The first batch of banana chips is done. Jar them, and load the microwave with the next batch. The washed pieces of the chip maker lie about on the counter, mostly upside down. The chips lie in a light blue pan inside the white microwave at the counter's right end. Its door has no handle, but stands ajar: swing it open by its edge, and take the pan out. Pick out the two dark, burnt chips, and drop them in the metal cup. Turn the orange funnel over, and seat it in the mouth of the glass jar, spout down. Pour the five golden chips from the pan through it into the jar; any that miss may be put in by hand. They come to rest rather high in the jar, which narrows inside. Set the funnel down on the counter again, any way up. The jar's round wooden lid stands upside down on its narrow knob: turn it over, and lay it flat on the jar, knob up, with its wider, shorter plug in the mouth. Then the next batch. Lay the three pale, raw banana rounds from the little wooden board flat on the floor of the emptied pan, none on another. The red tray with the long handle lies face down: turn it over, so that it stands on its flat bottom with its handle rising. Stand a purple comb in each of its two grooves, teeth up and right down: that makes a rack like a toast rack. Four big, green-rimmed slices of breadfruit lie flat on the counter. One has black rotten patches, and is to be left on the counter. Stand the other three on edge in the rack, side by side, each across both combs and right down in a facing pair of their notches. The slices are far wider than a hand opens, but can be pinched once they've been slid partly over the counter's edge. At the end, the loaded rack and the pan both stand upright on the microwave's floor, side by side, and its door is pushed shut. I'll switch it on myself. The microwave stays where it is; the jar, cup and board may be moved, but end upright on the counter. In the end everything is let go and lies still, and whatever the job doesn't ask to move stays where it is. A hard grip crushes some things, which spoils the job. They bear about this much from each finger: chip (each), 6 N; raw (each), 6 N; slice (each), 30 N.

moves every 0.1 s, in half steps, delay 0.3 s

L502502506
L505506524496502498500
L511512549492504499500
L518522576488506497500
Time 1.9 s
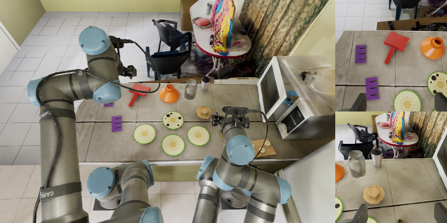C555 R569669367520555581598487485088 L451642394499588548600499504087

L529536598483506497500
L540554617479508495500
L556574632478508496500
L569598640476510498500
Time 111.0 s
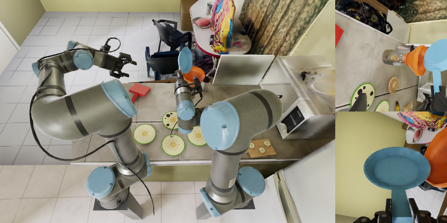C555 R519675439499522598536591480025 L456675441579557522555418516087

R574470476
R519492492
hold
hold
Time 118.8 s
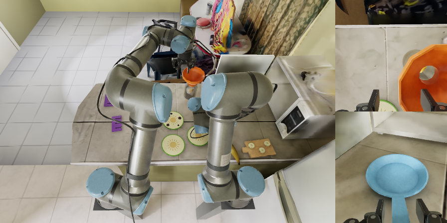C555 R597733424577553535542499409046 L525695459500600500600500501051

L502508499
L502508499
L502508499
L502508499
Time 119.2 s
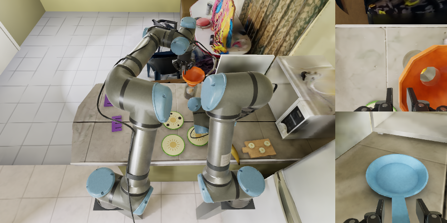C555 R597733424577553535542499409046 L525697459501600500600499502021

L502508499
L502508499
L502508499
L502510499
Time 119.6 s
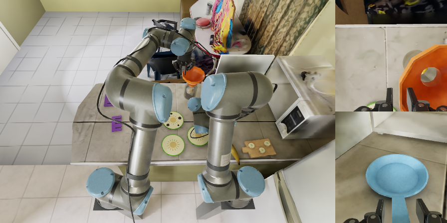C555 R597733424577553535542499409046 L525698459501600500600499502021

L502510499
L502508499
L502508499
L502508499
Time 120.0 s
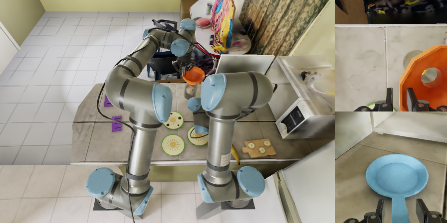C555 R597733424577553535542499409046 L525699459501600500600499502021

L502508499
L502504499
hold
hold
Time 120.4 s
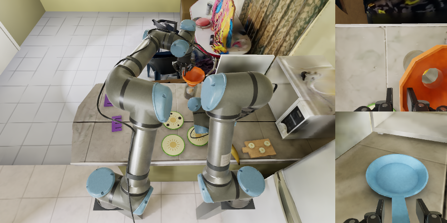C555 R597733424577553535542499409046 L525700459501600500600499502021

hold
L502502499500498500478
L500500500500498500478
L500500500500498500479
L501498502500500500493
hold
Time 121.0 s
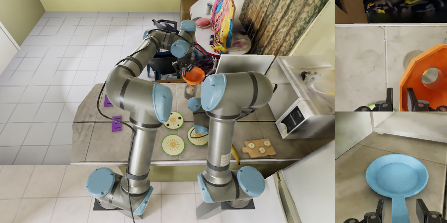C555 R597733424577553535542499409046 L525700459500600500600500502014

hold
hold
L500488500
L500476500
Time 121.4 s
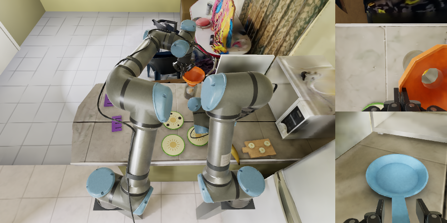C555 R597733424577553535542499409046 L525700459500600500600500502004

L500466500
L500464500
L500462500
L500462500
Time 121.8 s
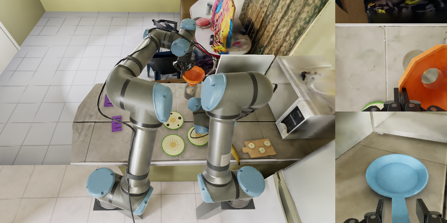C555 R597733424577553535542499409046 L525698459500600500600500502004

L500474500
L500486500
L500494500
L500494500
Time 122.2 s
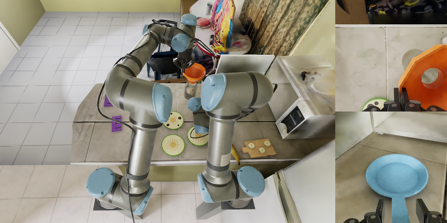C555 R597733424577553535542499409046 L525693459500600500600500502004

L500496500
hold
hold
hold
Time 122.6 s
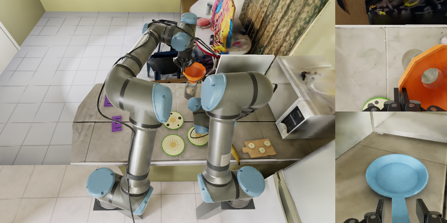C555 R597733424577553535542499409046 L525692459500600500600500502004

hold
L455502520
L368506553
L329508564
L386506540
L467502512
hold
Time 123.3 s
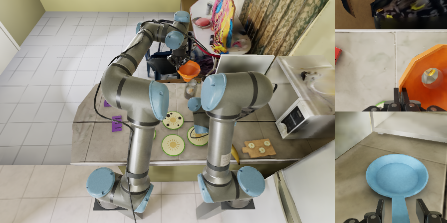C555 R597733424577553535542499409046 L512692464501600500600499502004

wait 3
L487546509
L457640526
L428722530497502500496
L430706519
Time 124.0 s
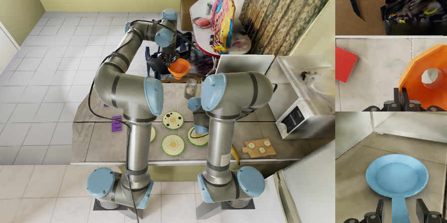C555 R597733424577553535542499409046 L502693467501600500600499502004

L461610504
L488530501
hold
hold
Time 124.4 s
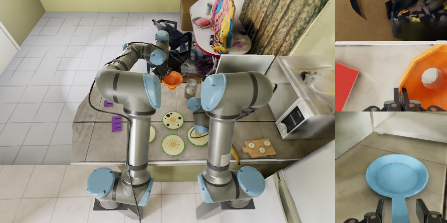C555 R597733424577553535542499409046 L492724471501600499600499501004

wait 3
L499504498
L499506498
L500508500
L500506500
L500506500
L500506500
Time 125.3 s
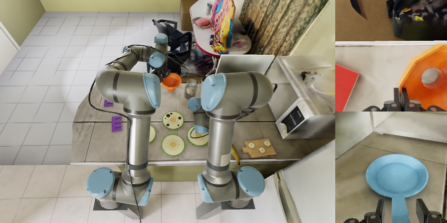C555 R597733424577553535542499409046 L492727471501600499600499501004

L500506500
L500506500
L500506500
L500506500
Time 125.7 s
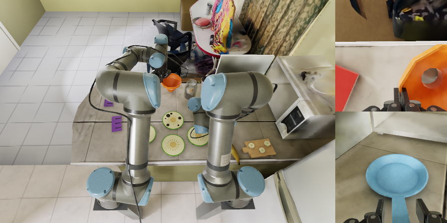C555 R597733424577553535542499409046 L491728471501600499600499501004

L500506500
L500506500
L500506500
L499506498
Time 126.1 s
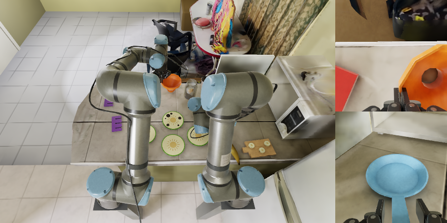C555 R597733424577553535542499409046 L492729471501600499600499501004

L500504497
L500504497
L500504497
L500504497
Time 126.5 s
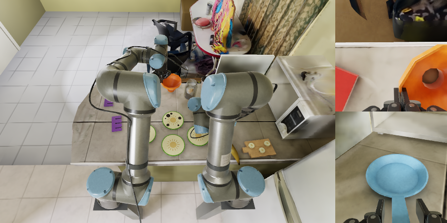C555 R597733424577553535542499409046 L491729472501600500600499502004

L500504497
L502504496
L502504496
L500504497
L500502497
L500502497
L502502496
L502502496499500498540
L500502497499500498540
L502490499499500498540
L498474501500500500540
L501464502500500500535
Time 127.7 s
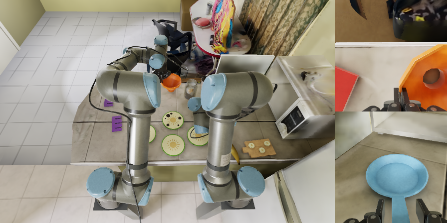C555 R597733424577553535542499409046 L491729471501600499600499502009

L501462502501500502523
L501468502501500502512
L501478502
L501488502
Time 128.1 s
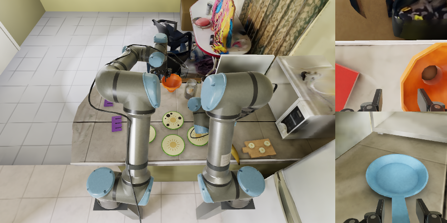C555 R597733424577553535542499409046 L491726471501600498600499502055

L501494502
L500496500
L500494500
L500496500
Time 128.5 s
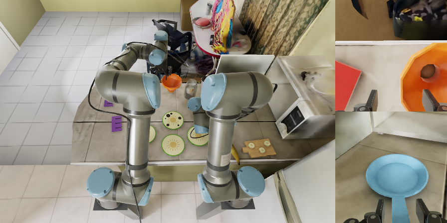C555 R597733424577553535542499409046 L491723471501600499600499502061

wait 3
R497500500497498502500
R493502500487490507500
R483504500473480514500
R475504496461472521500
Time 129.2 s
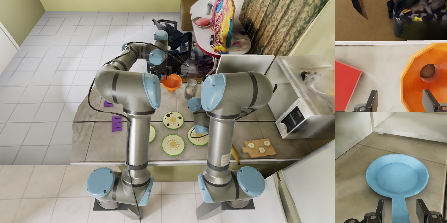C555 R597733424577553536542499409046 L491723471501600499600499502061

R463500487454464526500
R453498472453458531500
R441494459454454536500
R435488448458456538500
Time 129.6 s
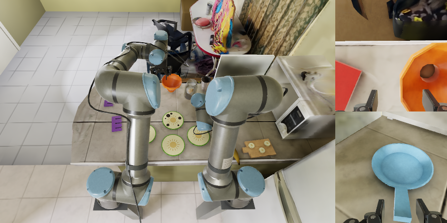C555 R593733424567566534555488417046 L491722471501600499600499502061

R435482444464458536500
R437480444472462533500
R448482451480470527500
R467488467487482517500
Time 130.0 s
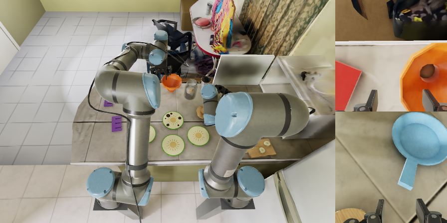C555 R582732416540587528579483441046 L491722471501600499600499502061

R487494485495492506500
R498500497
hold
hold
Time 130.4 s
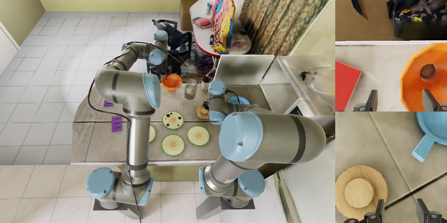C555 R573729408522595522590489457046 L491722471501600499600499502061

hold
R493506507495496504500
R476514525483484510500
R453522544470470519500
R440526553464462526500
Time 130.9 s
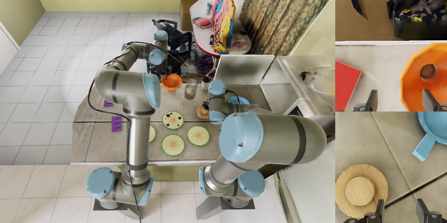C555 R573729408522595522590489458046 L491722471501600499600499502061

R442524549468466528500
R460516534478476521500
R482508516488488511500
R495502504
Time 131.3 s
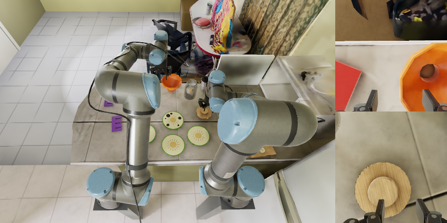C555 R565733416507599507597495476046 L491722471501600499600499502061

hold
hold
hold
R500506500500502500516
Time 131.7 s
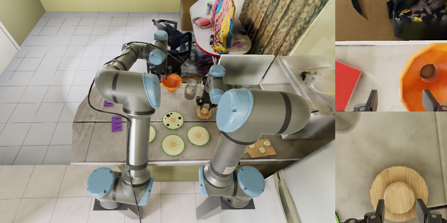C555 R561734419500600500599500484046 L491722471501600499600499502061

R500512500500502500516
R500514500500500500516
R500514500
R500512500
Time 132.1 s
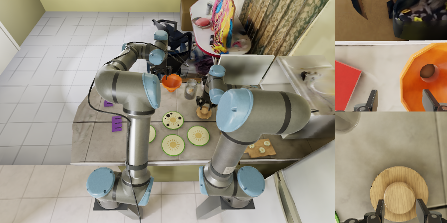C555 R561735419500600500599500484052 L491722471501600499600499502061

R500512500
R500510500
R500508500
R500508497
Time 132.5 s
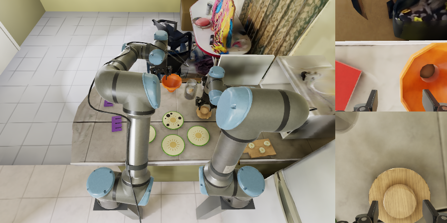C555 R561737419500600500599500484062 L491722471501600499600499502061

R500508497
R500508497
R500506500
R500506500
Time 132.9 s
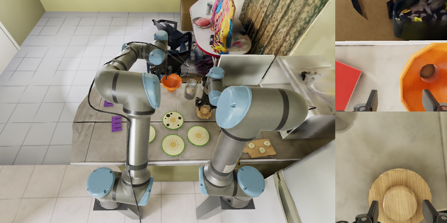C555 R561738419500600500599500484062 L491722471501600499600499502061

R500508500
R500508500
R500508500
R500506500
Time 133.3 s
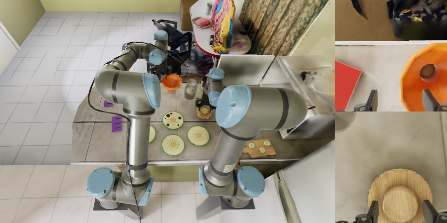C555 R561739419500600500599500484062 L491722471501600499600499502061

R500506500
R500506497
R500506497
R500504497
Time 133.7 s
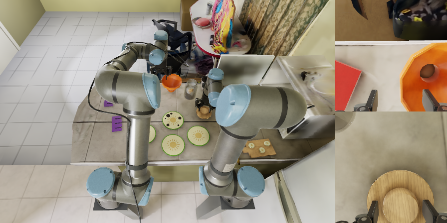C555 R561740419500600500599500484062 L491722471501600499600499502061

hold
hold
hold
R500502500500500500460
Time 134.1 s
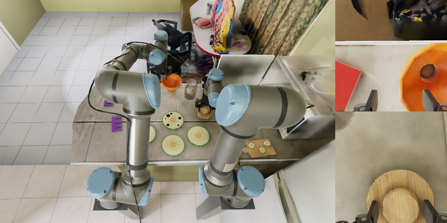C555 R561741419500600500599500484062 L491722471501600499600499502061

R500500500500500500460
R500500500500500500460
R500500500500500500460
R500500500500500500460
R500500500500500500460
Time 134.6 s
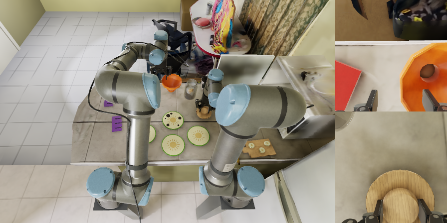C555 R561741419500600500599500484049 L491722471501600499600499502061

R500488500
R500476500
R500464503
R500472503
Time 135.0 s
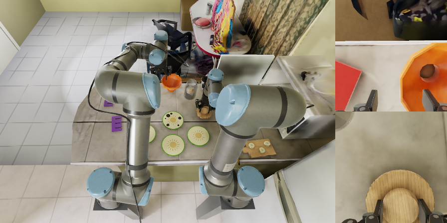C555 R561741419500600500599500484049 L491722471501600499600499502061

R500484503
R501494502
R500496503
hold
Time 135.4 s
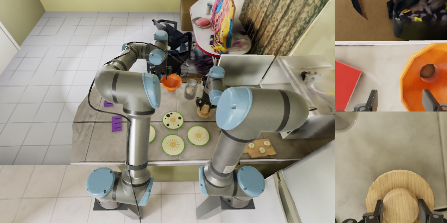C555 R561737419500600500599500484049 L491722471501600499600499502061

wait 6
R496500501501500502490
R482494503506500508490
R463486507513500518490
R444476511520498528490
R429464514525496534490
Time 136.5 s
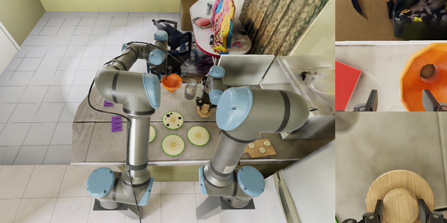C555 R561736419499600500599501484049 L491722471501600499600499502061

R416450514531492539490
R407434511536490543490
R401418507540488545490
R400402501541484547490
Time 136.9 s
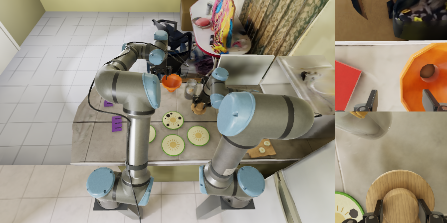C555 R550731421481597513597520487049 L491722471501600499600499502061

R401390490544482547490
R406382476546478546490
R414380463545478542490
R423382452542476538490
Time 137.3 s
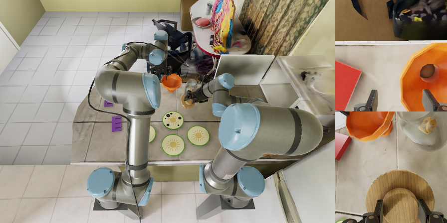C555 R531715422453582533587549504049 L491722471501600499600499502061

R435390444539478534490
R446402443535480529490
R459420446529482523490
R471442457522486516490
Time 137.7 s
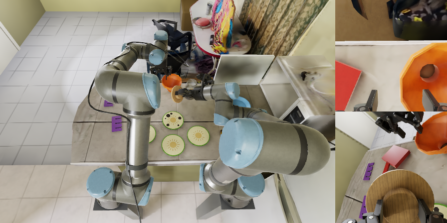C555 R515693415428554544569565532049 L491722471501600499600499502061

R485466472514492509490
R493486487505496504490
hold
hold
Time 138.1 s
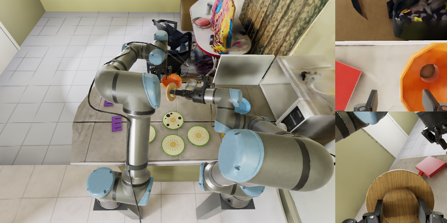C555 R508679406417536543555567550049 L491722471501600499600499502061

hold
hold
hold
hold
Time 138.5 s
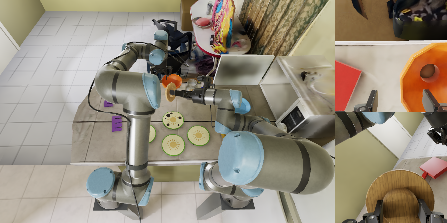C555 R507678405416534542554567552049 L491722471501600499600499502061

L499498491498498497500
L494494467489494491500
L488488432477484482500
L485476397466476473500
L487460369457466467500
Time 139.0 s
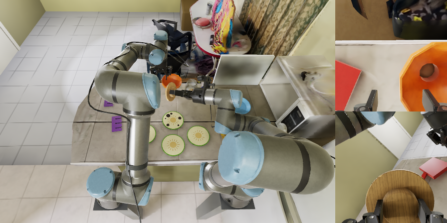C555 R507678405416534543554567552049 L491722470502600498600498502061

L494440351450460462500
L501422344445452458500
L512404349443446455500
L519390363443442455500
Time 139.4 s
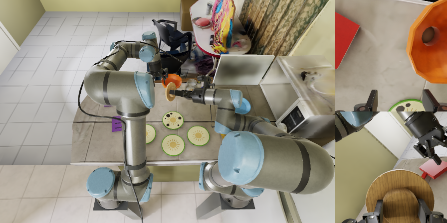C555 R507678405416534543554567552049 L489717451521595477596483520061

L525384384445440458500
L524384406450442462500
L523394432455446466500
L516410454462452471500
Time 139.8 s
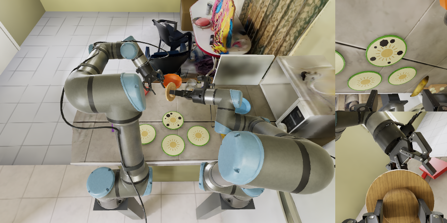C555 R507678405416534543554567552049 L492699423557572460576473559061

L512434472469462478500
L505458486481476487500
L502482496492490496500
L500496500
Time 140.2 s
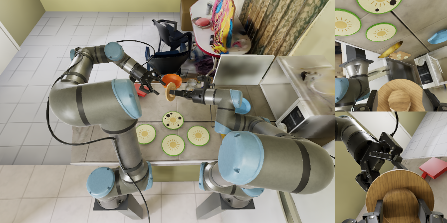C555 R507678405416534543554567552049 L495681411582546467546481587061

hold
hold
hold
L506504495496502501486
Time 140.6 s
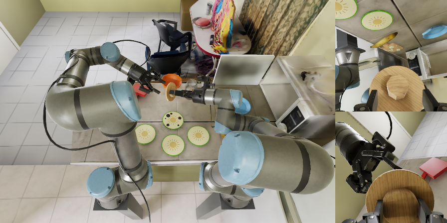C555 R507678405416534543554567552049 L496677410586542470539484591061

L511506495492504503486
L515508494489506505486
L512508496491504504500
L512508496491504504500
